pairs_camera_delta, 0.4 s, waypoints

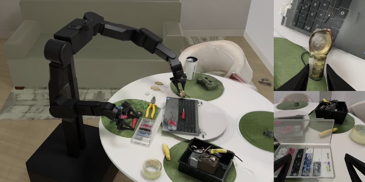R -14 177 1730, 89 45 -5, -32 54 -78, 99. L 293 -9 2067, 25 91 32, -96 28 -7, 31. Camera 1244, 0 -83 -56

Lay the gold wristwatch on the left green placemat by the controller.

L: position x=+32 y=-78 z=+143 rotation rx=-1.1 ry=-10.4 rz=-6.6 grip=-31
